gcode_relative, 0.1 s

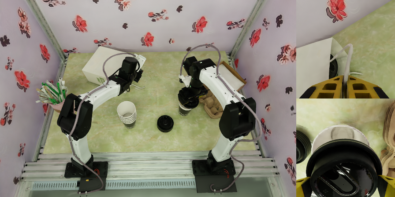R 303 -211 156, 0 -1 -100, 41 -91 0, 75. L 488 66 189, 84 -20 -51, -40 -86 -32, 3. Camera -168 8 965, 51 0 -86, -2 -100 0

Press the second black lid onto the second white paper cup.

T1 G91 G1 X-1.1 Y-0.4 Z-1.6 A-0.3 B0.4 C0.1 S70.8
T2 G91 G1 X0.0 Y0.0 Z0.0 A0.0 B0.0 C0.0 S0.0
